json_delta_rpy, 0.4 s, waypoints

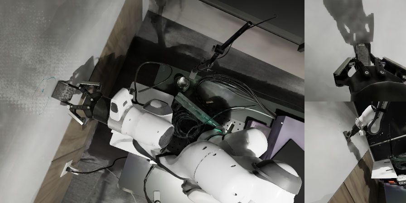R 569 16 499, 96 -2 -27, 2 100 0, 50. Camera 305 -14 1545, 1 -4 -100, -93 -37 0

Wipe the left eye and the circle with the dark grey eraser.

{"arm": {"position": {"x": -10.8, "y": -8.8, "z": -7.1}, "rotation": {"roll": 0.4, "pitch": 1.2, "yaw": -0.6}, "grip": 0.10}}
